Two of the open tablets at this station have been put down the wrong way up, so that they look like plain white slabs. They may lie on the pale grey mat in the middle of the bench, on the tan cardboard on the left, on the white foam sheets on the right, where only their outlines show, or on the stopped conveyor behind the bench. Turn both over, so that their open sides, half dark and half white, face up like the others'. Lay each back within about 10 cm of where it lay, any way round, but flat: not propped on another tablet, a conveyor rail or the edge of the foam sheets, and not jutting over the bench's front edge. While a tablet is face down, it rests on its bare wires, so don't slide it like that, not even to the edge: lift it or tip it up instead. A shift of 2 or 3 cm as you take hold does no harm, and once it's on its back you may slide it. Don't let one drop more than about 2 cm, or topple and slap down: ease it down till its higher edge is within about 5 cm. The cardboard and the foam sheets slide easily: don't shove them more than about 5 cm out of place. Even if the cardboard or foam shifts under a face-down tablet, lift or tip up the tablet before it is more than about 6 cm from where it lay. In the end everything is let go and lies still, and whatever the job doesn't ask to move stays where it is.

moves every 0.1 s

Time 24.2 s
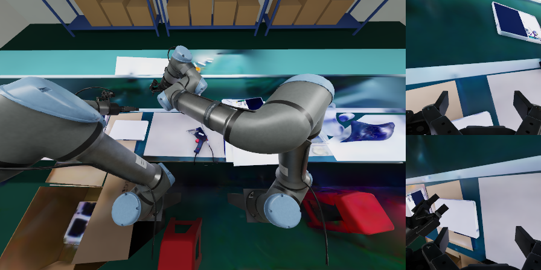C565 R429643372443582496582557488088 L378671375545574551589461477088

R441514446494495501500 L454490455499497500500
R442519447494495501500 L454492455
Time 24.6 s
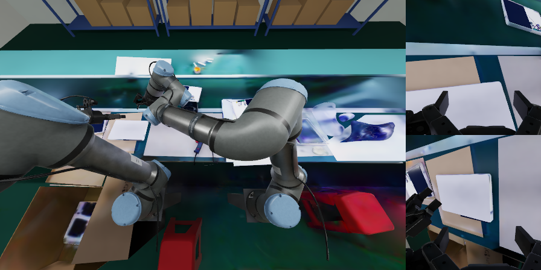C565 R409650353442580487581557489088 L362668359544574551590461480088

R445530449494495502500 L453497456500498500500
R448539453494495502500 L453503456499498500500
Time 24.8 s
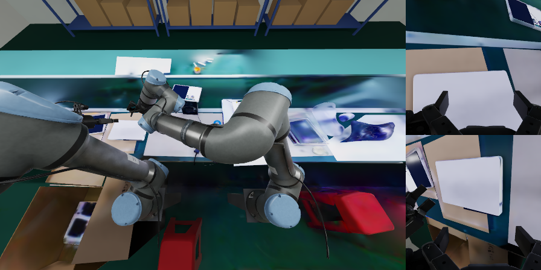C565 R402654346441579483581558490088 L355667352543574552590461480088

R451544455494495502500 L453507456
R463547466495496502500 L462515465499498500500
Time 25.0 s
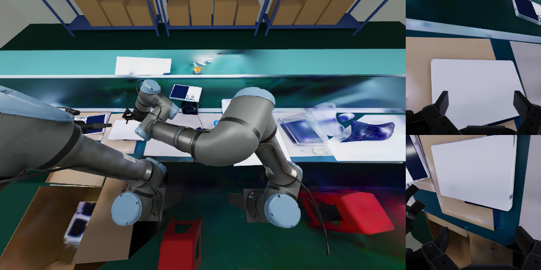C565 R391663336441577478580559490088 L345669343542574552590461482088

R473544475496497501500 L472521473
R487533488497498500500 L487521487
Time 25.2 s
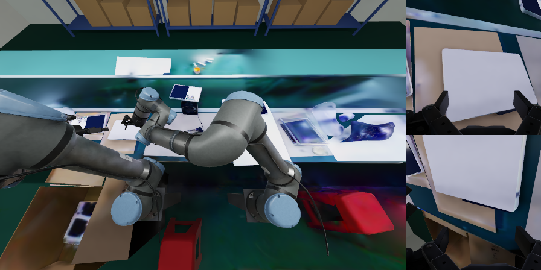C565 R388669333441577475580559490088 L341671339542575552591461483088

R493524493 L494518493
R498511498 L501510499
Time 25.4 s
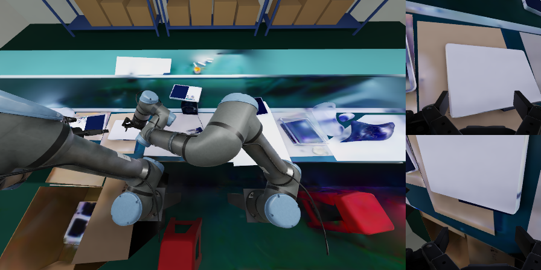C565 R386674331441576474580559490088 L339675338542575552591461484088

R499506499 L501505499
R500502499 L501501499
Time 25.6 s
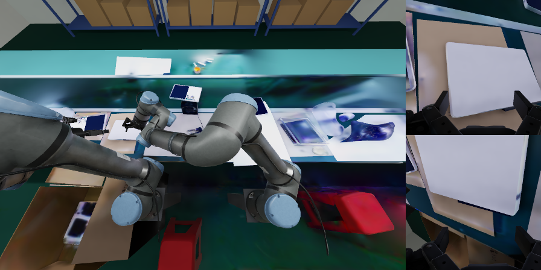C565 R386674331441576474580559490088 L339676337542575552591461483088

R500502499
R500502499
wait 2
R499504500 L502504500
R498507500 L502508500
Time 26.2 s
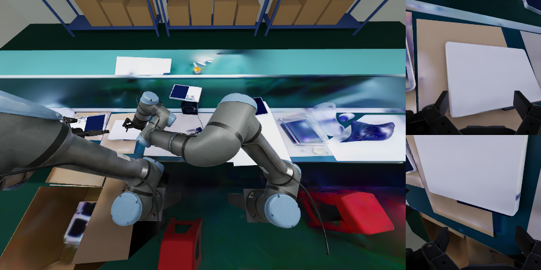C565 R386675331441576474581558490088 L340676337542575552590461483088

R498513501 L503515500
R497516502 L503519500
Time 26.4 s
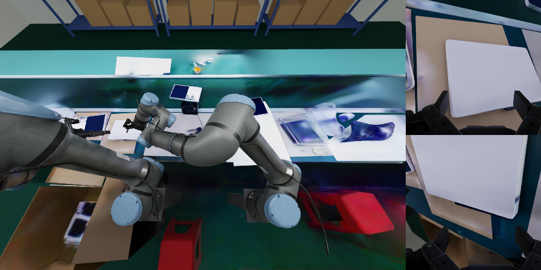C565 R386678331441576474581558490088 L340679337542575552591461483088

R497519502 L503522500
R497518502 L503522501
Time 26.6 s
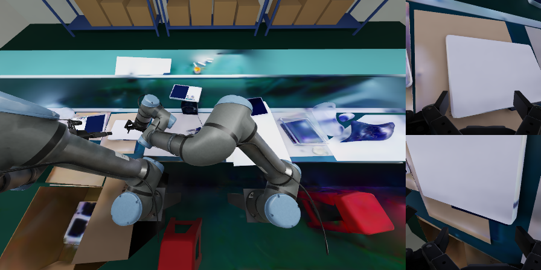C565 R386681332441576474581558490088 L340683337542575552591461483088

R498517502 L503520501
R499515502 L503517501
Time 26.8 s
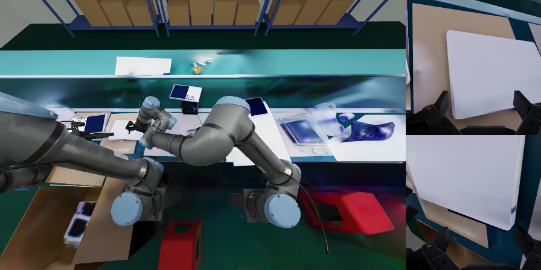C565 R385684332441577474581558490088 L341686337542575552591461483088

R499511501 L502512500
R500507501 L501508501
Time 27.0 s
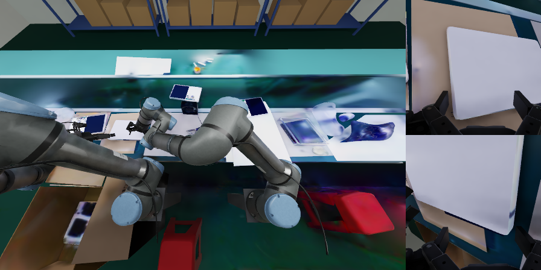C565 R385686332441576474581558490088 L341688337542575552591461483088

R498503501 L503504501
R496501501 L505502501
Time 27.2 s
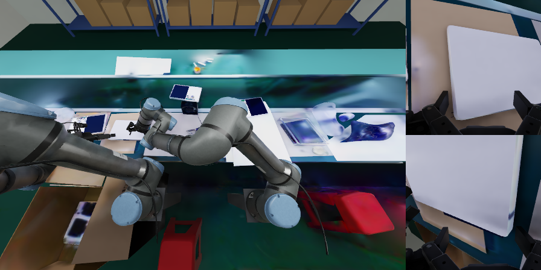C565 R385687332441576474580558490088 L341689337542575552590461483088

R495500501 L506501500
R496500500 L505499500
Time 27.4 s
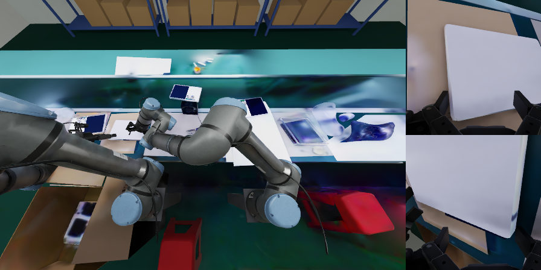C565 R384687332441576474580559490088 L342689337542575552590461484088

R497500500 L503499501
R498500500 L503499501
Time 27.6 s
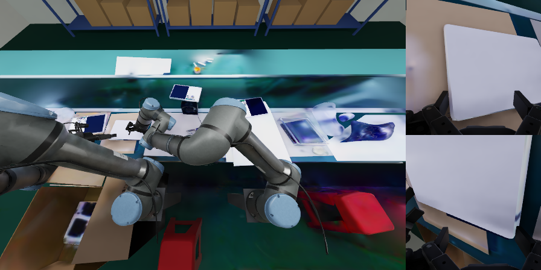C565 R383687332441576474580559490088 L342689337542575552590461484088

hold
hold
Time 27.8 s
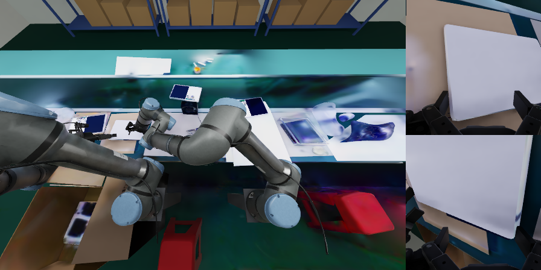C565 R383687332441576474581558490088 L342689337542575552591461484088

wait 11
R499498500 L502498500
R499496500 L502496500
R499491500 L502493501
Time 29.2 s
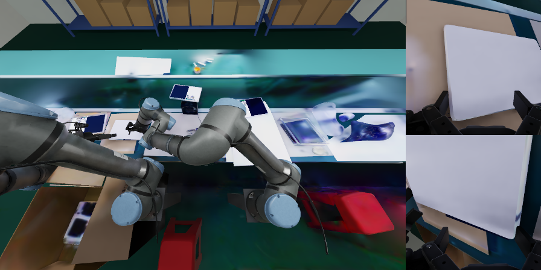C565 R384687332442577473581558490088 L343688337542575552591461484088

R499487501 L501491501
R498483501 L501489502
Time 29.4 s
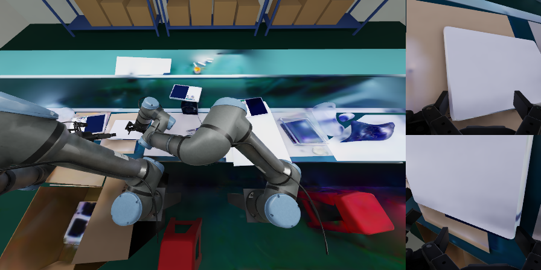C565 R384685332442577473581558490088 L343687337542575552591461484088

R498484502 L501489502
R499488501 L501493501
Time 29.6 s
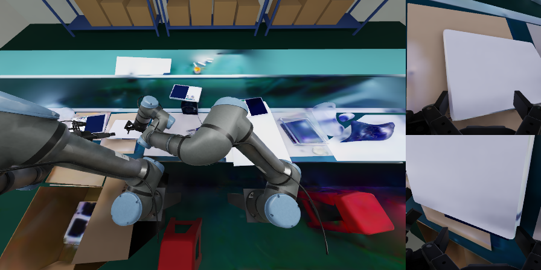C565 R383683332442577473581558490088 L343685338542575552591461484088

R499492501 L501497501
R499494501
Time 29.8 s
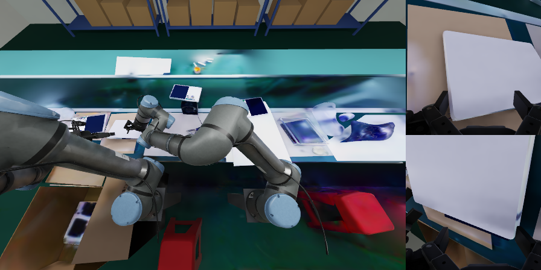C565 R383683332442577473581558490088 L343684338542575552591461484088

R499495501
R499495501
R499495501
R499495501
R499495501
R499495501
R499495501
R499496501
R499496501
R499495501
R499493501 L502497501
R499491501 L502495501
R499485503 L502489502
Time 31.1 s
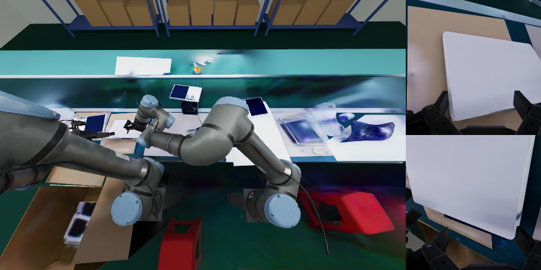C565 R383682332442577473581558490088 L343683338542575552591461484088

R499480504499500501500 L501485504
R499471508493500502500 L502477507
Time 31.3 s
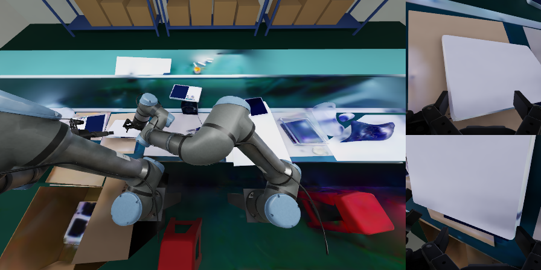C565 R383679333442576472581558489088 L343680338542575552591461484088

R499466510488500502500 L502472509
R499463512481500502500 L502469509
